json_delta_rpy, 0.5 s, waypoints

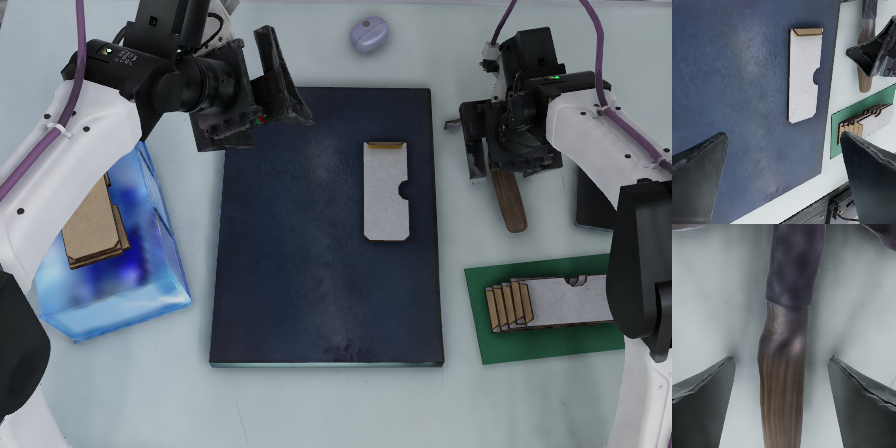R 449 -220 16, 32 5 -95, 15 -99 0, 70. L 421 84 177, 42 -50 -76, 3 -83 56, 84. Camera -4 2 880, 39 1 -92, 2 -100 0

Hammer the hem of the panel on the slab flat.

{"right": {"position": {"x": -0.8, "y": -0.9, "z": -1.1}, "rotation": {"roll": -0.6, "pitch": 0.5, "yaw": 0.0}, "grip": 0.21}, "left": {"position": {"x": 0.1, "y": 0.0, "z": 0.1}}}
